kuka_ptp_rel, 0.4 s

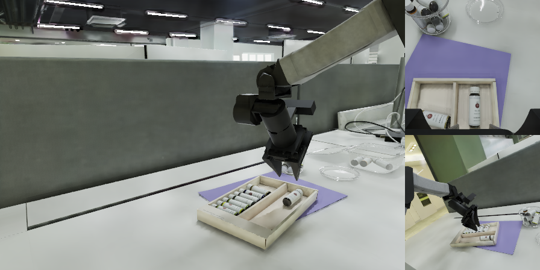R joints 11 130 104 -63 40 88, 444 10 91, 13 -63 -77, -97 -22 1, 43. Camera 56 535 330, 80 -56 -21, -57 -82 -3

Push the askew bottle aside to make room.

PTP_REL {A1 2.75, A2 2.39, A3 0.64, A4 -1.72, A5 5.32, A6 4.61}
GRIP(42.1)
